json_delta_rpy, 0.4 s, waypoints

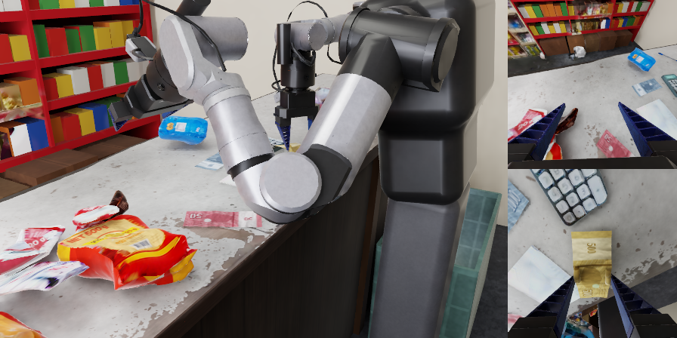R 305 -125 52, -1 0 -100, -58 -82 0, 65. L 439 309 208, 77 -25 -59, -27 -96 4, 103. Camera -203 936 470, 48 -79 -39, -85 -52 1

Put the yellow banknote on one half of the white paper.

{"right": {"position": {"x": 39.2, "y": 72.3, "z": 1.9}, "rotation": {"roll": -0.1, "pitch": -0.1, "yaw": -28.3}, "grip": 0.44}}
